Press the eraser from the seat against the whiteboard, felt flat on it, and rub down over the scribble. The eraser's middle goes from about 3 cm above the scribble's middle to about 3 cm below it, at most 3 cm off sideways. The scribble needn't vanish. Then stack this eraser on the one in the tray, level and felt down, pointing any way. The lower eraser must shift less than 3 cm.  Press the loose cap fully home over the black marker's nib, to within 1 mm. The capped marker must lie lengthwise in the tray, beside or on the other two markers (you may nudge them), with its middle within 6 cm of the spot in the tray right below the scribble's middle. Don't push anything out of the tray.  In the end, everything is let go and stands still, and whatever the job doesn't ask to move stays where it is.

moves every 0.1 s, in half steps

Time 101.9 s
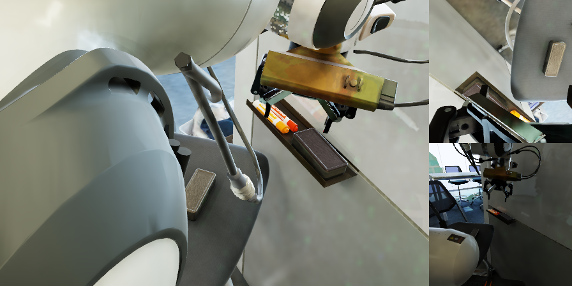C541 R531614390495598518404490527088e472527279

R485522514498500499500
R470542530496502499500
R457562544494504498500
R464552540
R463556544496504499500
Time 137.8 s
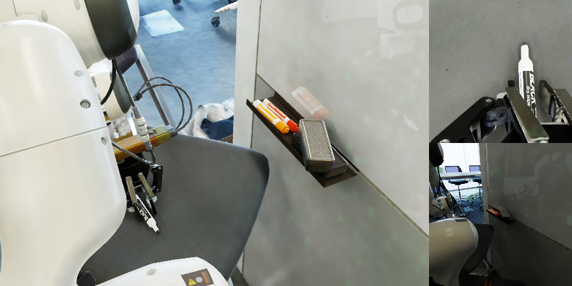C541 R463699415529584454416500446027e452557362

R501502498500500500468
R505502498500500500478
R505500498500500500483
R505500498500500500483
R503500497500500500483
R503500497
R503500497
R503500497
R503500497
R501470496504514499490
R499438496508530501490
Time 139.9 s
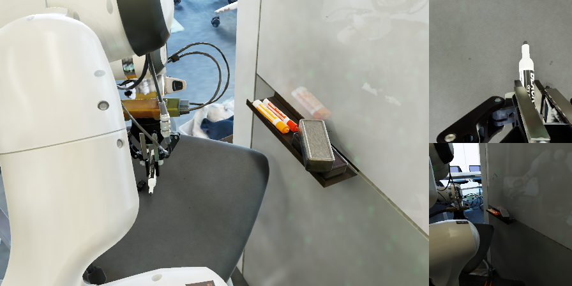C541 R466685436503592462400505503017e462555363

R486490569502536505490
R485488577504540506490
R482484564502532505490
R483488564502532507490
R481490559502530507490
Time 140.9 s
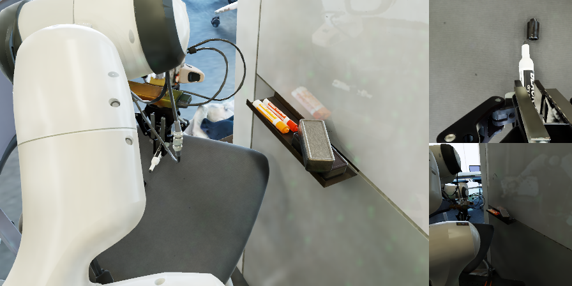C541 R468688455492595470407503536017e465565371

R474508508497504508490
R474506508497502508490
R474504508499502508490
R474504508499504508490
R475502510500504506490
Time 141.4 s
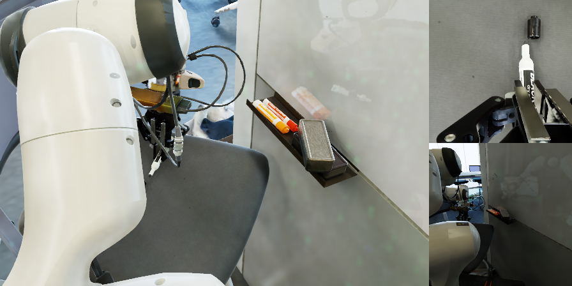C541 R467692454491595469407503538017e465567372

R475498510500502506490
R474492512502502507490
R475490510502502507490
R475488510502502507490
R475486510502502507490
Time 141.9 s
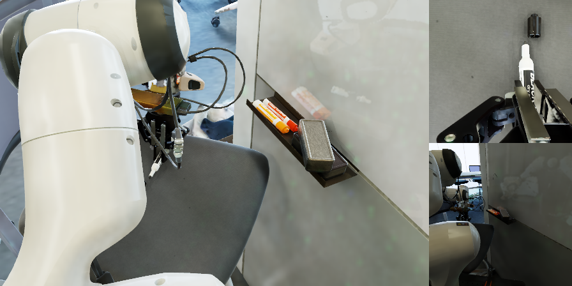C541 R467693455491595469408503538017e465568372

R475486510502502507490
R480488508
R487492502
R492494497
R498496495
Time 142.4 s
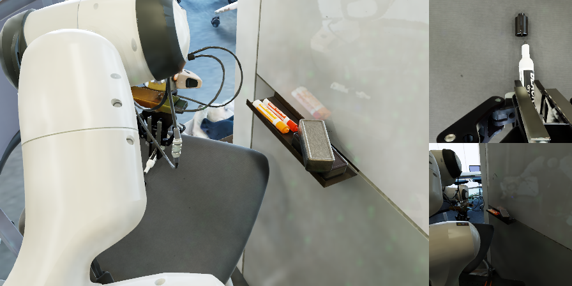C541 R464692457488595470408500540017e465568372

R500496494
R500496494
R500496494
R499496496
R499496496
hold
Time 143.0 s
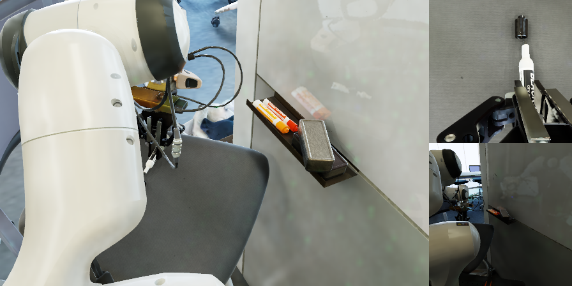C541 R464692456488594470408501539017e465568372

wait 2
R503504497
R504510495
R504514495
R503520491
R504524489
R503524491
R502520494
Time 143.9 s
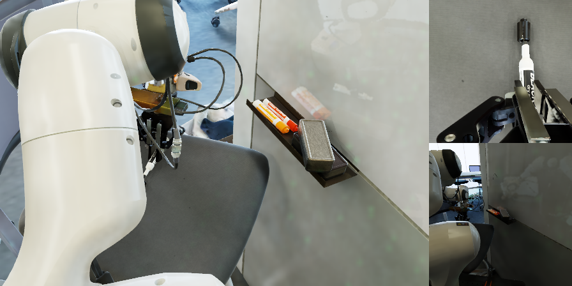C541 R464693455488594469408501539017e465568372

R503518499
R502516501
R502516501
R502516501
R501514503
R501512504
R499506504
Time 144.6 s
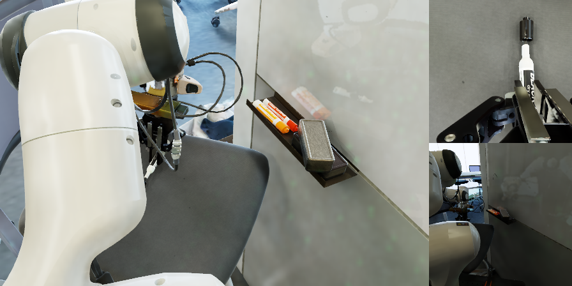C541 R464695454488594469408501539017e465569373

R499502504
hold
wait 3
R497498497
R496500494502500501490
R494500492
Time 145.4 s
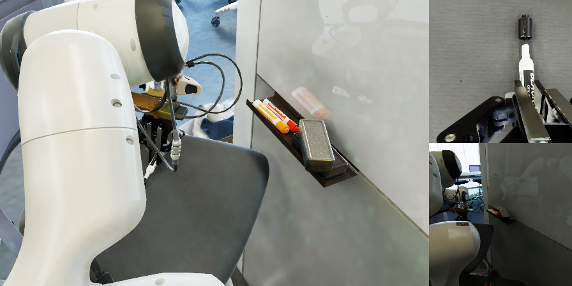C541 R464695455488595470408500539017e465569373

R496498488
R495496485
R495494485
R496490486
R498488489
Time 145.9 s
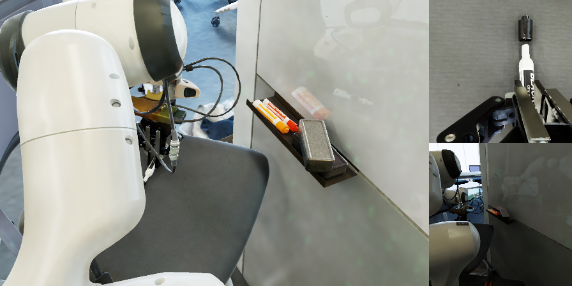C541 R463697454488595470408500539017e464569372

R499488491
R499488491
R498488493
R498490493
R499492496
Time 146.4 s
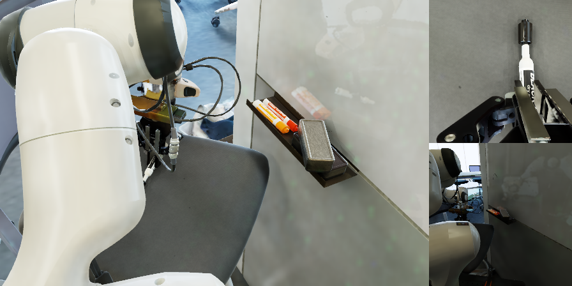C541 R463695453488595470408500539017e464567372

R499496496
hold
hold
hold
hold
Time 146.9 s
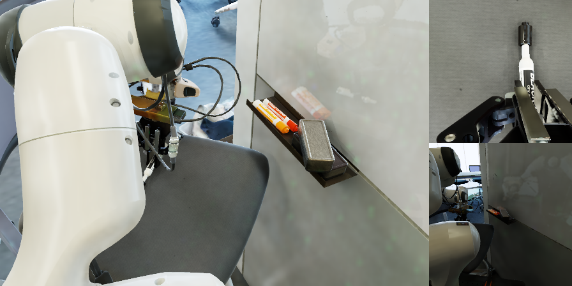C541 R463695452487595470408500539017e464566371

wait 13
R501502498
R498504495
R495506490501502498490
R495508485
R494508481
R494506476
R494504476
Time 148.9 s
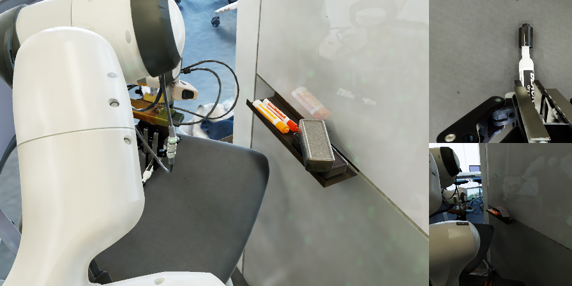C541 R462697452488595471408500538017e464566371

R493502472
R494500475
R494500475
R495500477
R495500479
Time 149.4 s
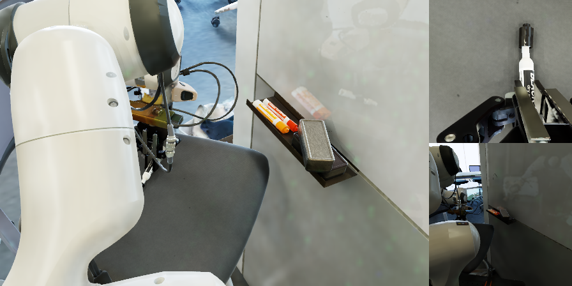C541 R462697451488595472408500538017e463565371

R497500480
R496500482
R495500483
R496500488
R498500493
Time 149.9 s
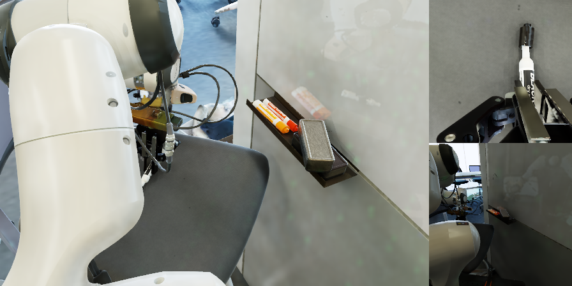C541 R462697448488595471408500539017e463564370

R499498497
hold
R501498504
R501498504
R501498504
R501498504
R501498504
R501498504
R501498504
R501498504
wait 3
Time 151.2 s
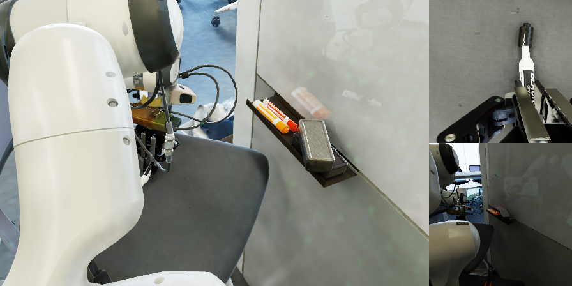C541 R461696448488595471408500540017e463564370

hold
R500494500
R499488497
R498488495
R497490490
R496490486503500497490
R495488483508500496490
R495488479513500494490
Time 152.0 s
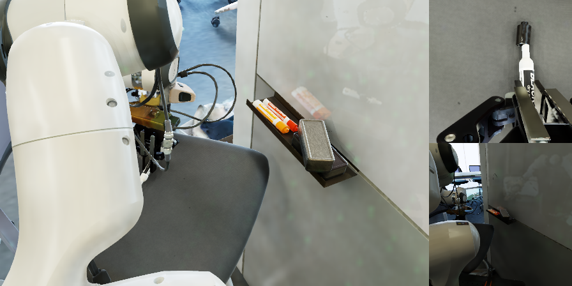C541 R461695449488596474408500540017e463562368

R495484477516498491490
R497480473519498490490
R498478470519500488490
R499478468521500488490
R499478466522500487490
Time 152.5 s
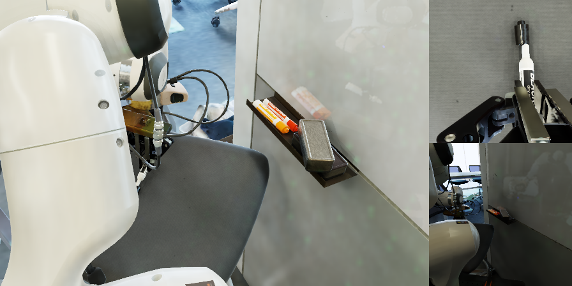C541 R459693448494599487408499540017e461555363

R500478464522500487490
R501478462522498487490
R500478460521498488490
R498480459519498488490
R498480457519500490490
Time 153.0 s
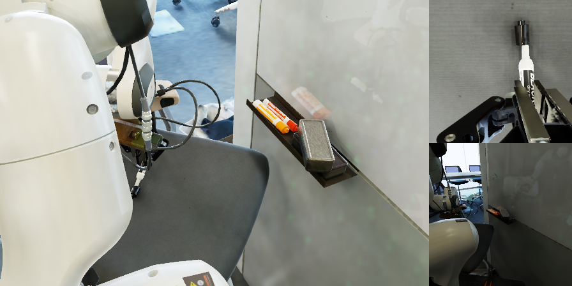C541 R459691447501600504408500540017e458549356

R497480454519500490490
R496482452519500490490
R496484452517498489490
R497486450515498488490
R496488452514498490490
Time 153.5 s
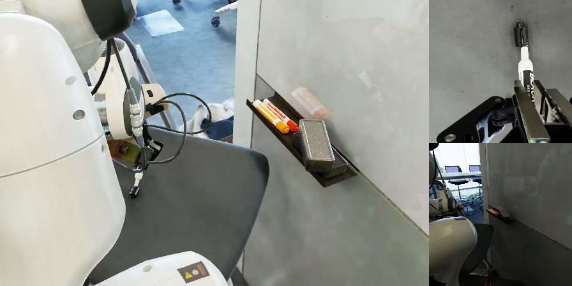C541 R458688445508598519408500540017e454545351

R498490453512500491490
R501492456509500493490
R501494460506500494490
R503494467504498495490
R506494472
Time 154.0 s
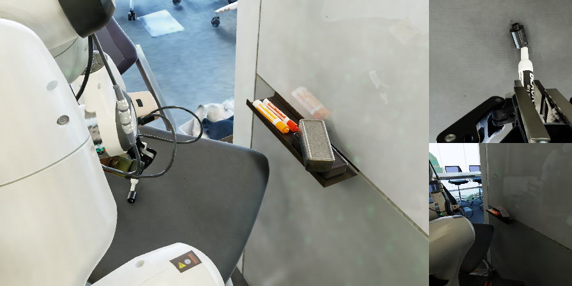C541 R456687440511596526409500540017e451543347

R507494475
R509492476
R507492475
R507492475
R504492476
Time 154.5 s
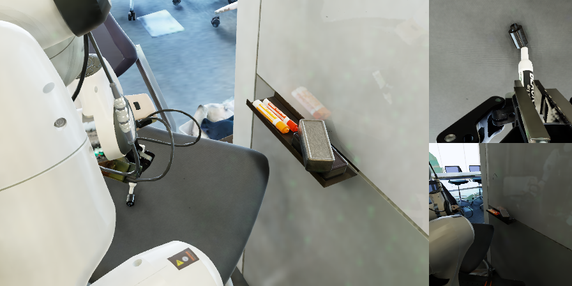C541 R455687438511596526409500540017e450542345

R504492476
R504490478
R505490480
R507492486
R508492488
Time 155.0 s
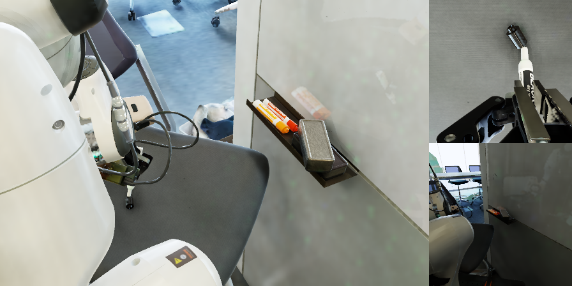C541 R454687436512596526409500540017e450541344

R510492491
R510492491
R509494493
R506496494
R504498495
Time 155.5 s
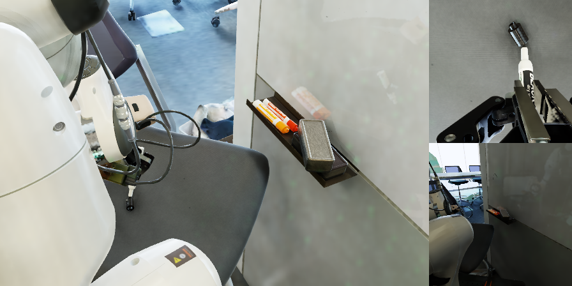C541 R455686435512596526408501540017e450540343

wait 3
R499502504
R499502504
R499502504
R501502504
R501502504
R501502504
R501502504
R501502504
R501502504
R501502504
R501502504
R501504503
R501504503
hold
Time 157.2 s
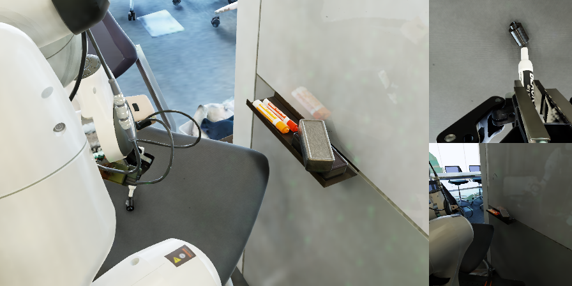C541 R456686435512596526408501540017e451540343

hold
hold
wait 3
R497498508
R497498514
R495500520497496501490
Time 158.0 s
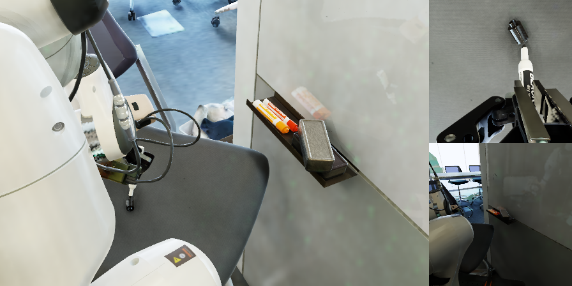C541 R455686436512596526408501540017e451540343

R494504523493492502490
R494508521484486503490
R495508520477480505490
R493508519473476505490
R491508518473474505490
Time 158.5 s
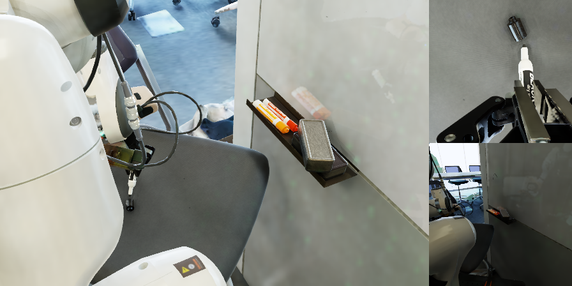C541 R455687438510598515405505531017e454542347

R488510517472474507490
R484514515470474506490
R483516517470474506490
R483518519470474506490
R483518519471474509490
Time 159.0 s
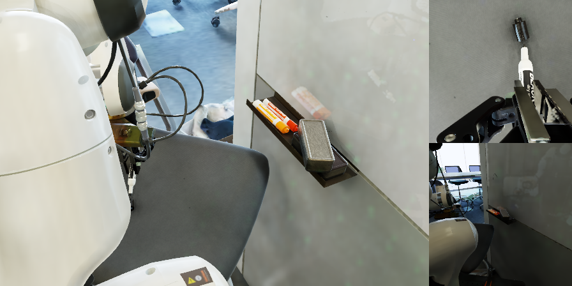C541 R454687439507600496401508515017e457545352

R481520519471474509490
R481520519469474508490
R481520519469476508490
R480520520469476510490
R479520522471476511490
